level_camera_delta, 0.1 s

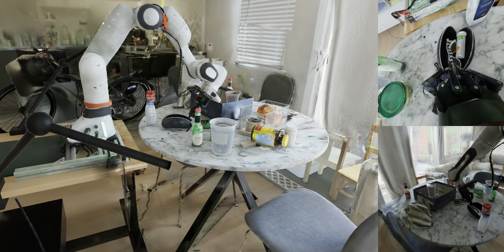R 0 461 1274, -55 77 -34, -24 24 94, 6. Camera 498, 0 36 93, 100 0 0

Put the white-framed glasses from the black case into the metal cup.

R496472496500506497494
